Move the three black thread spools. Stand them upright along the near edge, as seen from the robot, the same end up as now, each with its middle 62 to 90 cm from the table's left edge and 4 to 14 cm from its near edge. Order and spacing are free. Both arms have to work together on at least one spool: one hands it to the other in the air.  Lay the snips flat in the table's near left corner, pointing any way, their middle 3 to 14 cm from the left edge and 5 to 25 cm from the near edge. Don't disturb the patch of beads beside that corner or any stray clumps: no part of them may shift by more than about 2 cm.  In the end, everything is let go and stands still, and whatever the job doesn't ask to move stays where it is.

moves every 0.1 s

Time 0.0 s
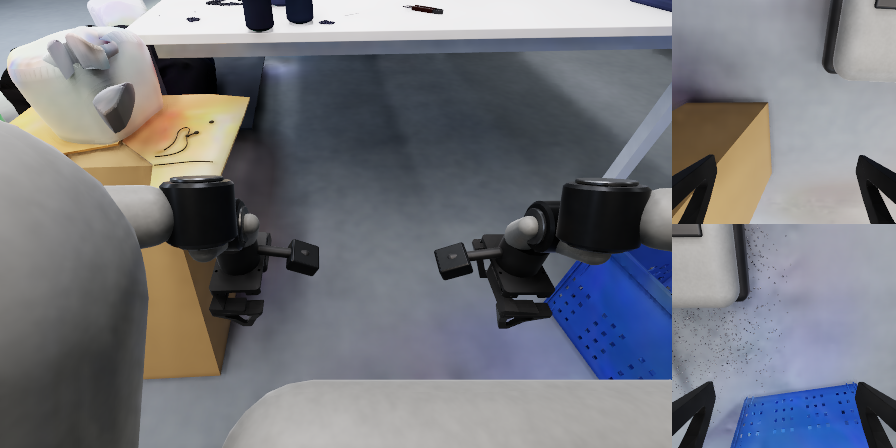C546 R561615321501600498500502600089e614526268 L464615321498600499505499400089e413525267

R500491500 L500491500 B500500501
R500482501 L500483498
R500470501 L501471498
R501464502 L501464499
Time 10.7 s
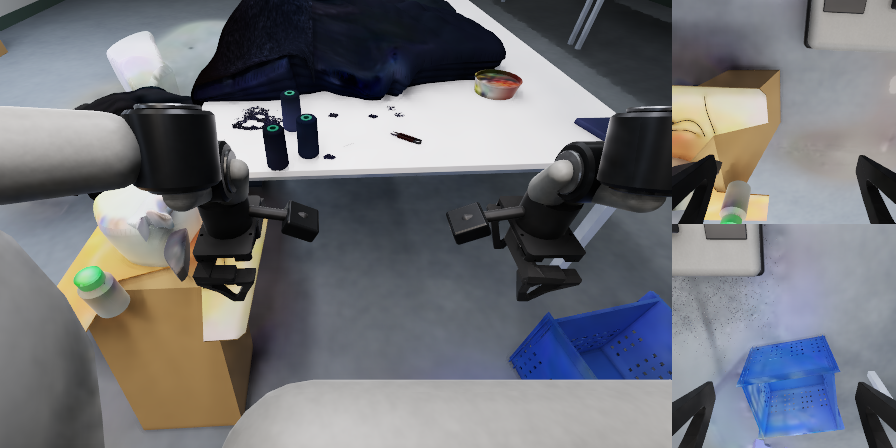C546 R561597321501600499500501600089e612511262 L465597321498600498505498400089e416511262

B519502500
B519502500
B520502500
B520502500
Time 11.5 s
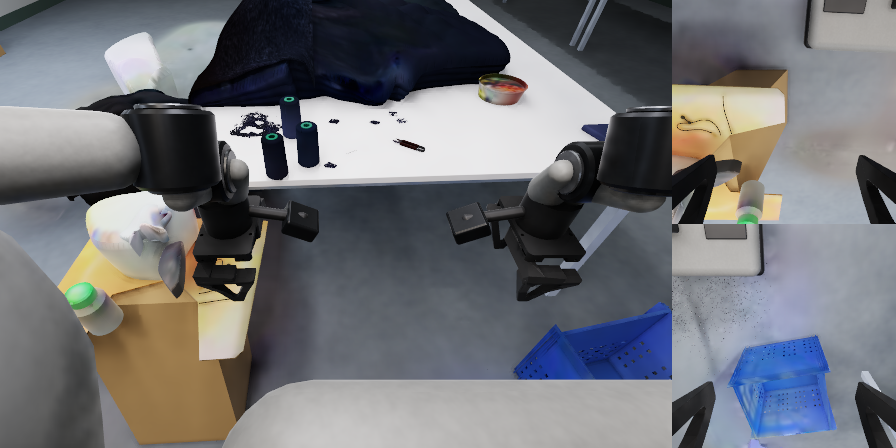C546 R561597321501600499500501600089e612511262 L465597321498600498505498400089e416511262

B519503500
B519503500
B519503500
B519502500
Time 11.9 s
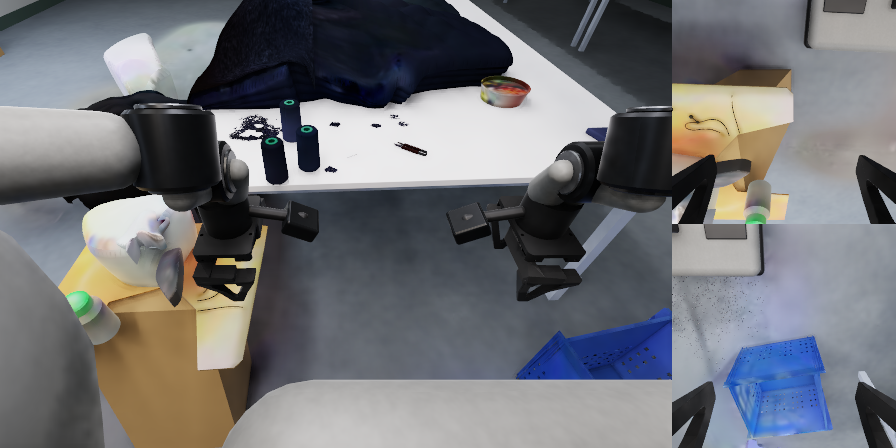C546 R561597321501600499500501600089e612511262 L465597321498600498505498400089e416511262

B519502500
B519502500
B520502500
B520502500
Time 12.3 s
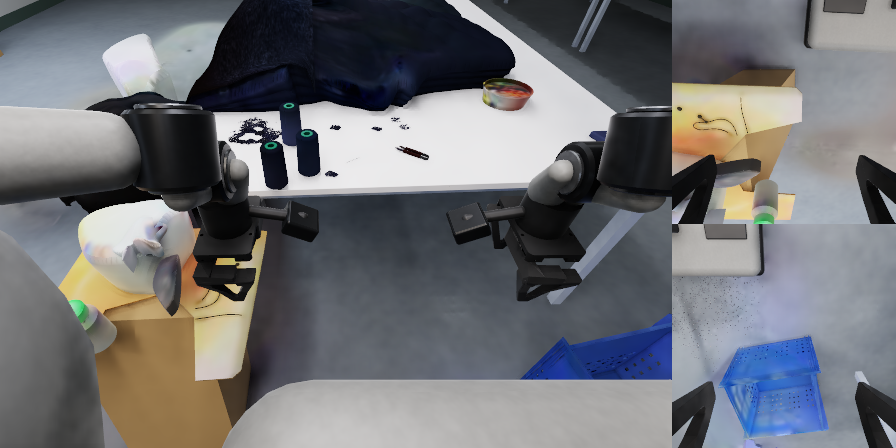C546 R561597321501600499500501600089e612511262 L465597321498600498505498400089e416511262

B520502500
B519502500
B519502500
B519502500
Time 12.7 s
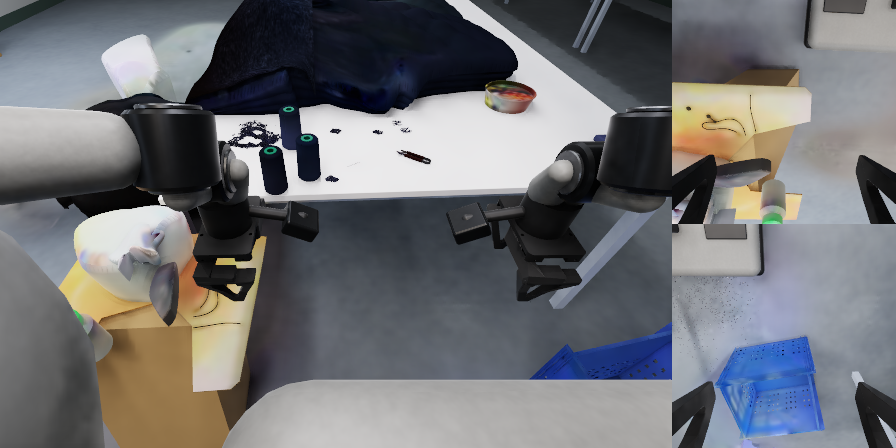C546 R561597321501600499500501600089e612511262 L465597321498600498505498400089e416511262

B519502500
B519502500
B519502500
B519502500
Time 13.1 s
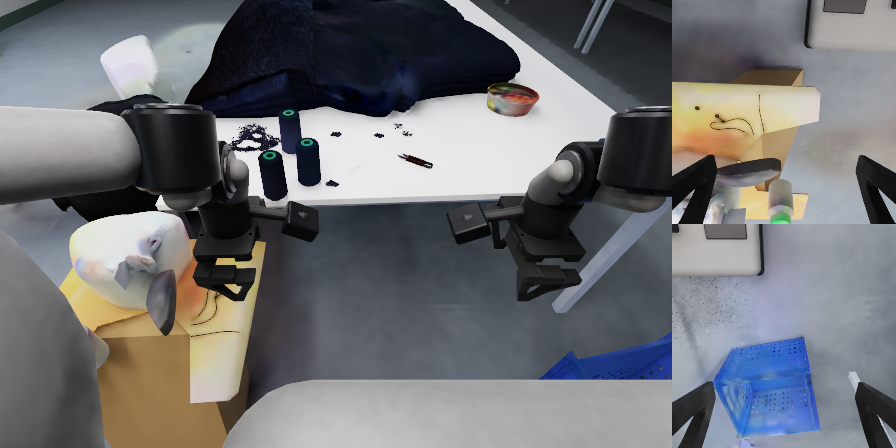C546 R561597321501600499500501600089e612511262 L465597321498600498505498400089e416511262

B519502500
B519502500
B519502500
B519502500
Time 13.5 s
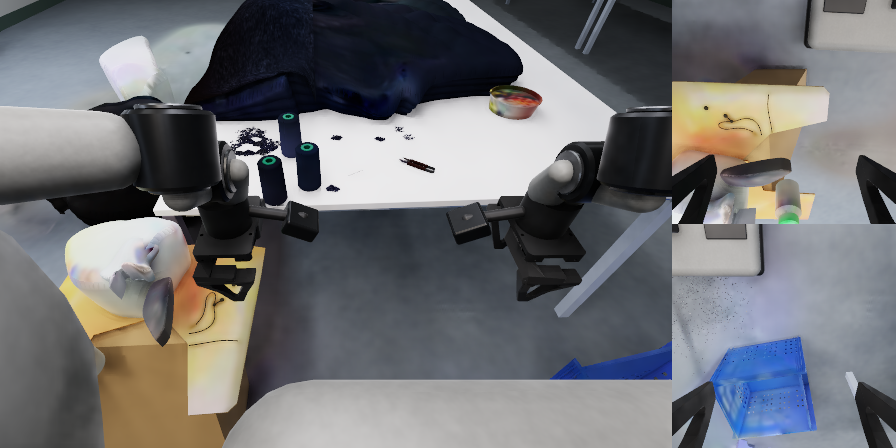C546 R561597321501600499500501600089e612511262 L465597321498600498505498400089e416511262

B519503500
B520503500
B520503500
B520502500
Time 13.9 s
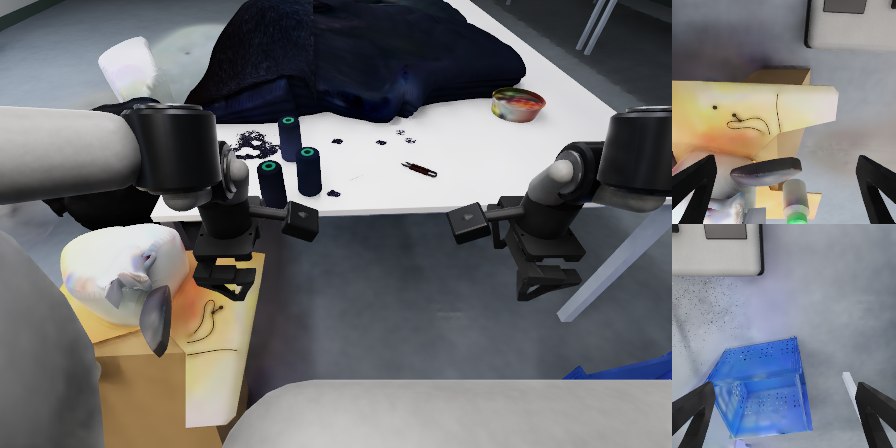C546 R561597321501600499500501600089e612511262 L465597321498600498505498400089e416511262

B519502500
B519502500
B519502500
B519502500
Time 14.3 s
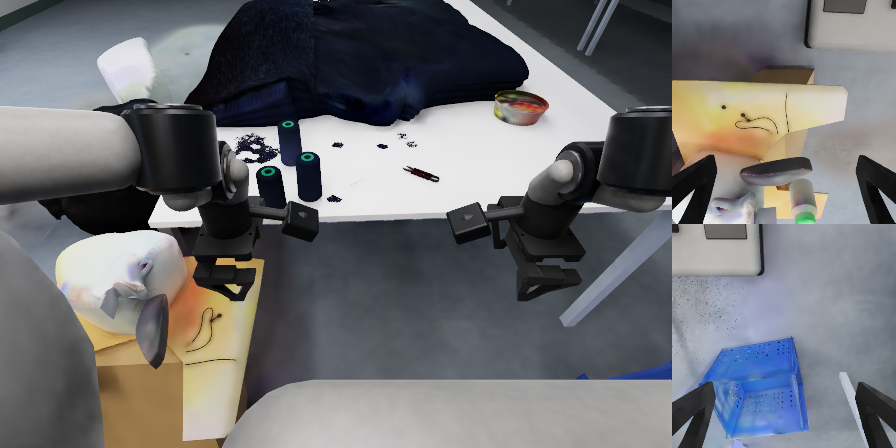C546 R561597321501600499500501600089e612511262 L465597321498600498505498400089e416511262

B519502500
B519502500
B519502500
B519502500
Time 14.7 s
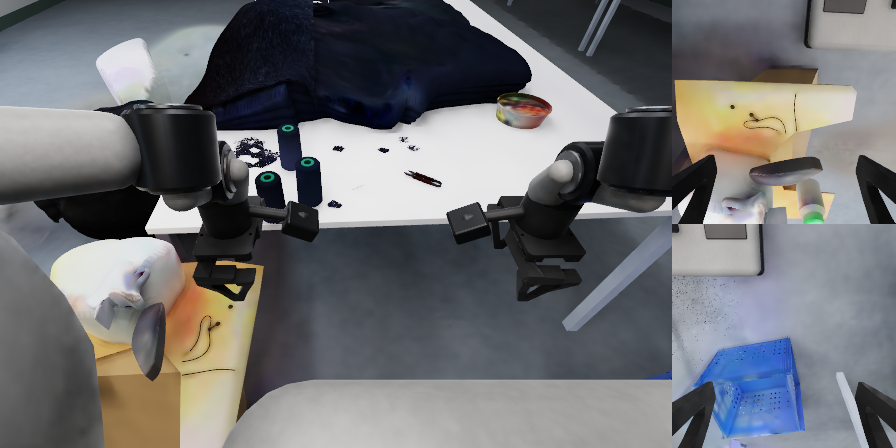C546 R561597321501600499500501600089e612511262 L465597321498600498505498400089e416511262

B520502500
B520502500
B520502500
B519502500
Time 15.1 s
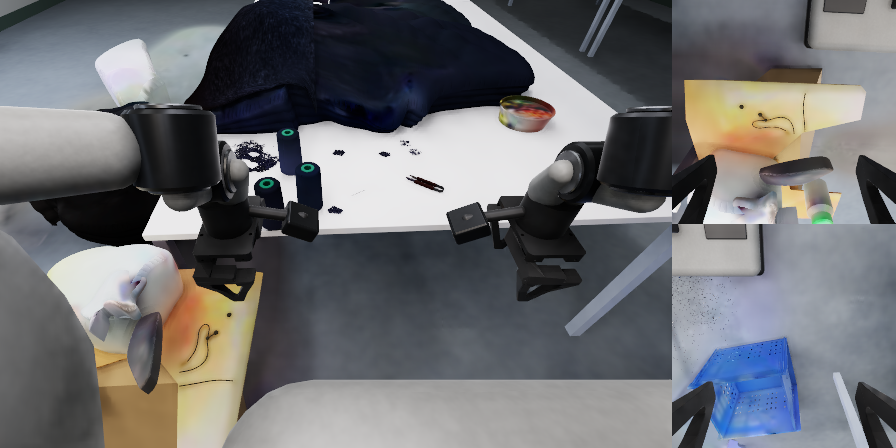C546 R561597321501600499500501600089e612511262 L465597321498600498505498400089e416511262

B519502500
B519502500
B519502500
B519503500
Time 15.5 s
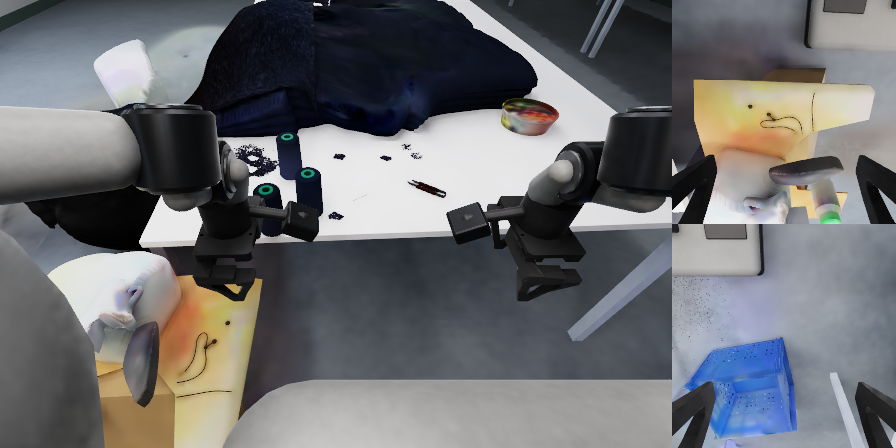C546 R561597321501600499500501600089e612511262 L465597321498600498505498400089e416511262

B519503500
B519503500
B520502500
B520502500
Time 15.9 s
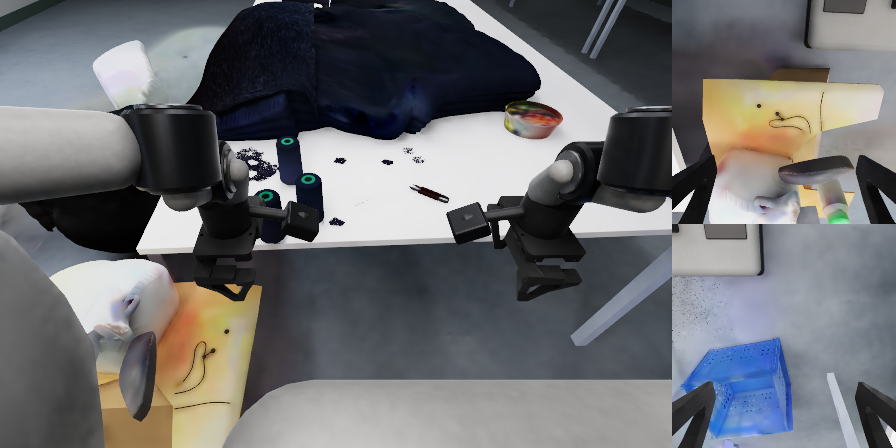C546 R561597321501600499500501600089e612511262 L465597321498600498505498400089e416511262

B520502500
B519502500
B519502500
B519502500
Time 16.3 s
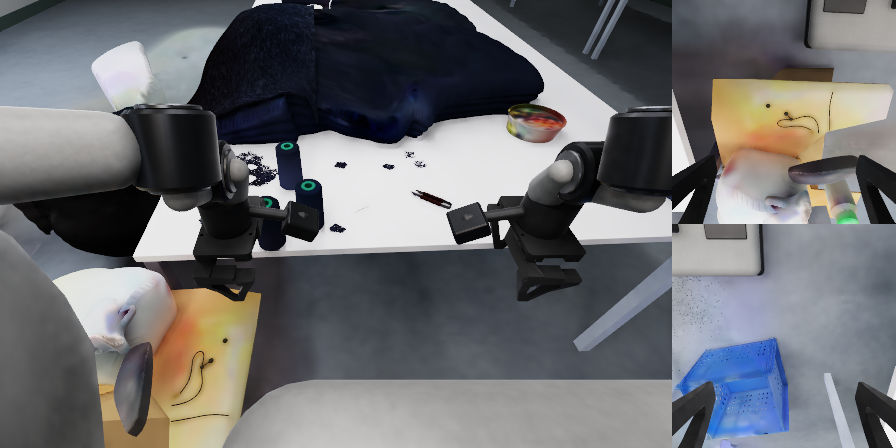C546 R561597321501600499500501600089e612511262 L465597321498600498505498400089e416511262

B519502500
B519502500
B519502500
B519502500
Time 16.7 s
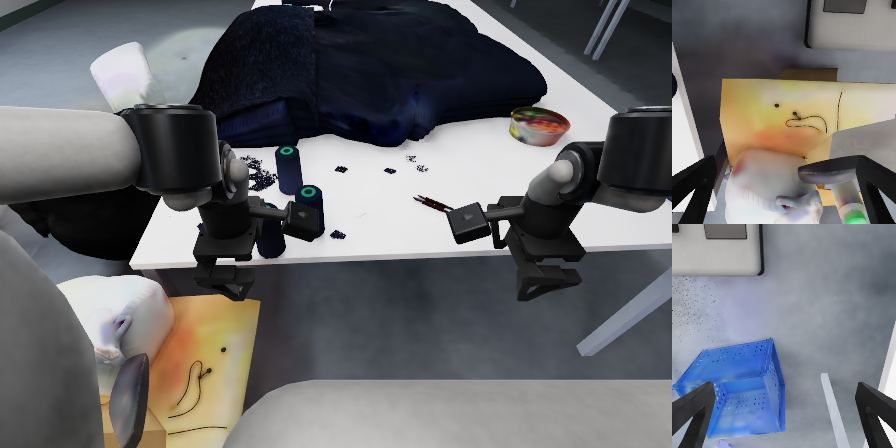C546 R561597321501600499500501600089e612511262 L465597321498600498505498400089e416511262

B519502500
B519502500
B519502500
B519502500
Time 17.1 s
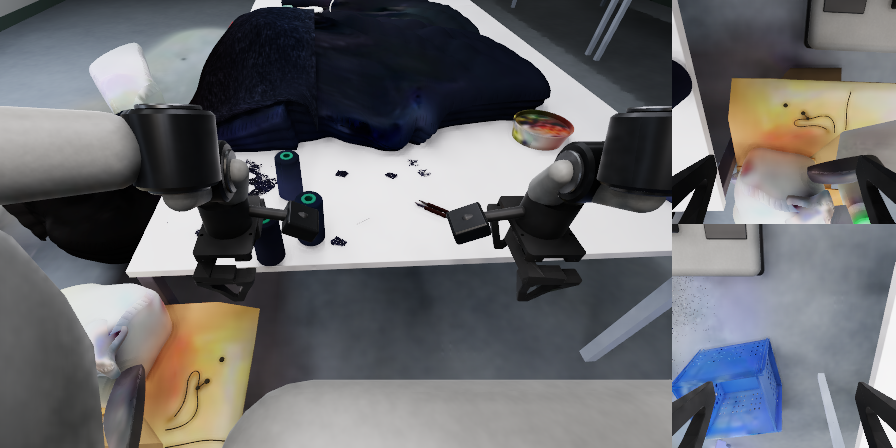C546 R561597321501600499500501600089e612511262 L465597321498600498505498400089e416511262

B520502500
B520502500
B520503500
B519503500
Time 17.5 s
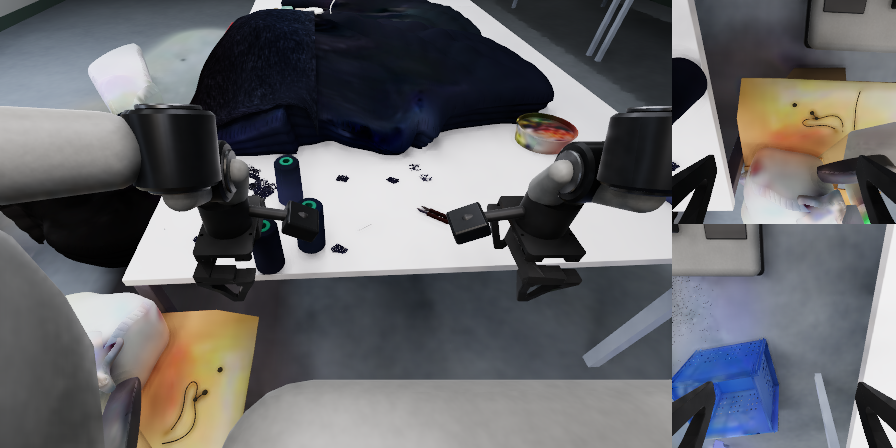C546 R561597321501600499500501600089e612511262 L465597321498600498505498400089e416511262

B519503500
B519502500
B519502500
B519502500
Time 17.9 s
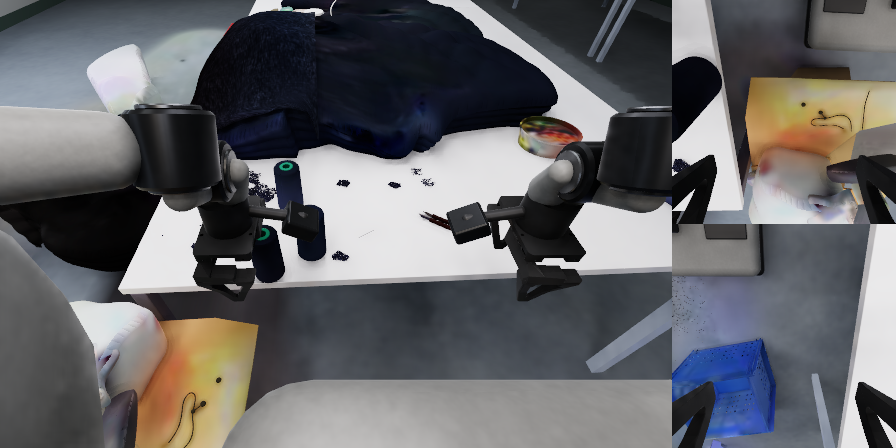C546 R561597321501600499500501600089e612511262 L465597321498600498505498400089e416511262

B519502500
B519502500
B519502500
B519502500
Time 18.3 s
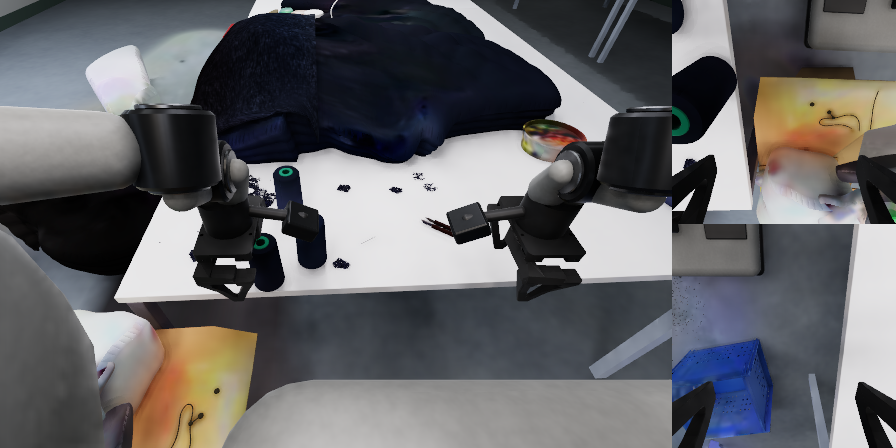C546 R561597321501600499500501600089e612511262 L465597321498600498505498400089e416511262

B520502500
B520502500
B520502500
B519502500
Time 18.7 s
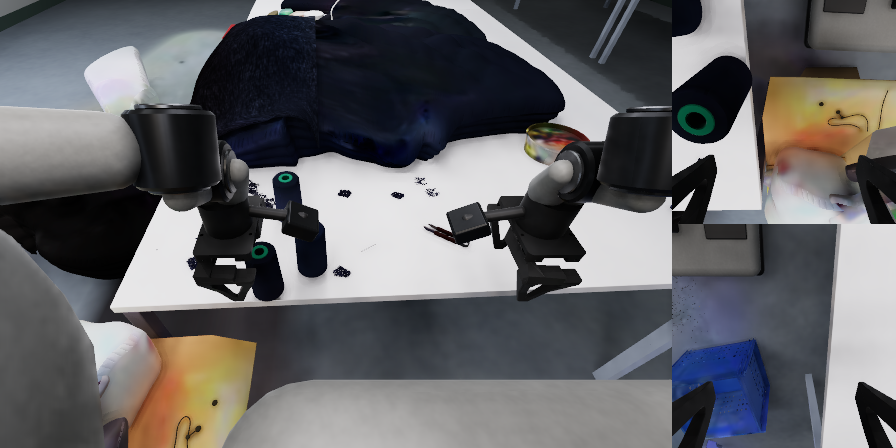C546 R561597321501600499500501600089e612511262 L465597321498600498505498400089e416511262

B519502500
B519502500
B519502500
B519502500
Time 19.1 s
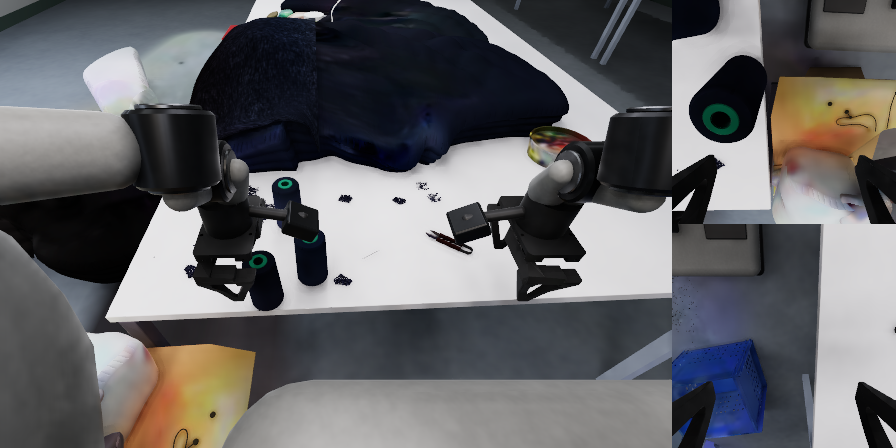C546 R561597321501600499500501600089e612511262 L465597321498600498505498400089e416511262

B519502500
B519503500
B519503500
B519503500
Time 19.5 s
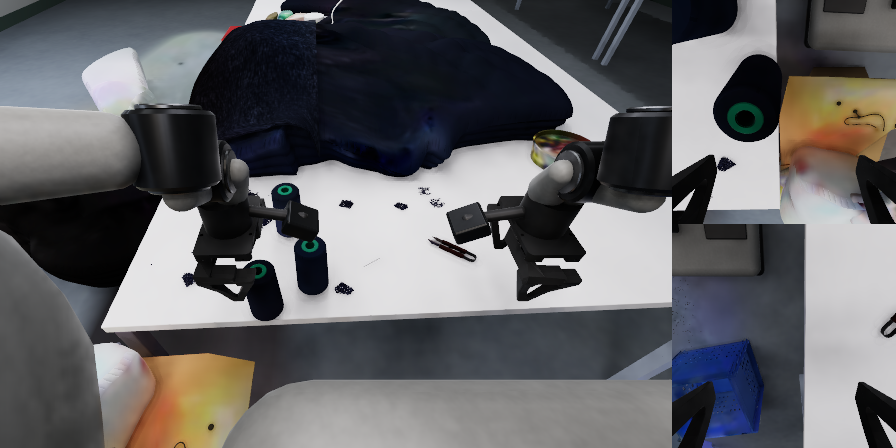C546 R561597321501600499500501600089e612511262 L465597321498600498505498400089e416511262

B520502500
B520502500
B520502500
B519502500
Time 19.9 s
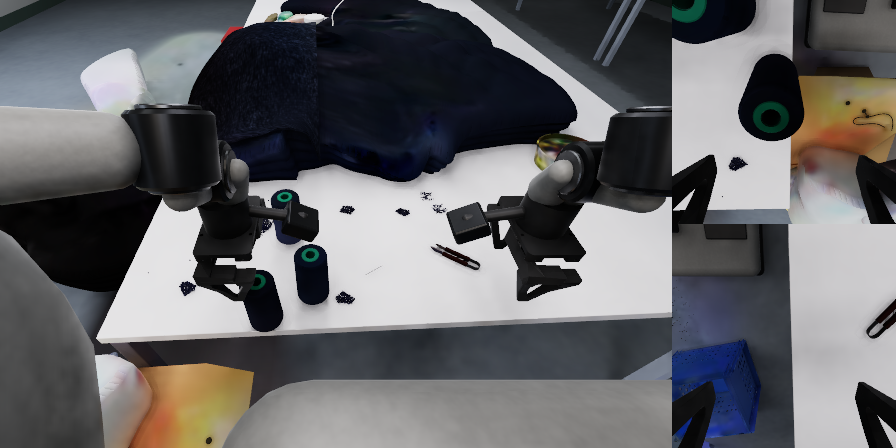C546 R561597321501600499500501600089e612511262 L465597321498600498505498400089e416511262

B519502500
B519502500
B519502500
B519502500
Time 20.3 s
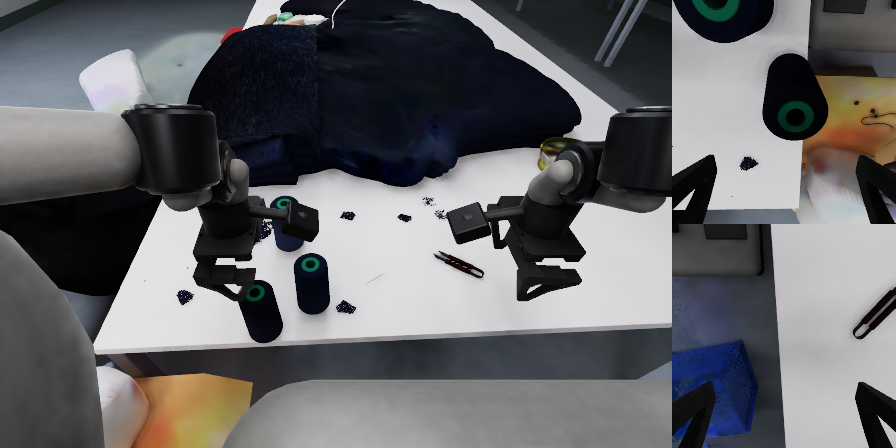C546 R561597321501600499500501600089e612511262 L465597321498600498505498400089e416511262

B519502500
B519502500
B514502500
B510502500
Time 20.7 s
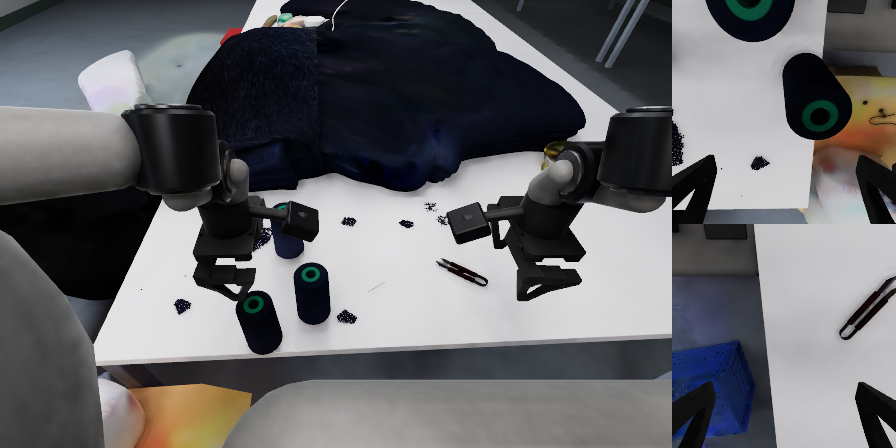C546 R561597321501600499500501600089e612511262 L465597321498600498505498400089e416511262

B505501500
hold
hold
hold
R492499501500499503500 L499500505501500496500
